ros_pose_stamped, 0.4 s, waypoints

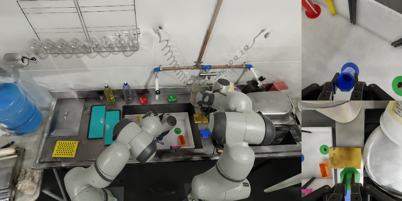R 517 -429 115, -1 0 -100, 1 -100 0, 10. L 483 -89 -94, 24 15 -96, 52 -85 0, 33. Camera -122 16 1250, 56 -3 -83, -5 -100 0
right_pose: {position: {x: 0.5165, y: -0.4289, z: 0.1146}, orientation: {x: 1.000, y: 0.005, z: -0.003, w: 0.000}}
right_gripper: {position: 0.0098}
left_pose: {position: {x: 0.4834, y: -0.0887, z: -0.0942}, orientation: {x: -0.953, y: -0.268, z: -0.138, w: 0.040}}
left_gripper: {position: 0.0331}

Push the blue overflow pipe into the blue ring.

right_pose: {position: {x: 0.5167, y: -0.4290, z: 0.1146}, orientation: {x: 1.000, y: 0.005, z: -0.003, w: 0.000}}
right_gripper: {position: 0.0002}
left_pose: {position: {x: 0.4843, y: -0.0886, z: -0.1039}, orientation: {x: -0.956, y: -0.261, z: -0.129, w: 0.035}}
left_gripper: {position: 0.0004}
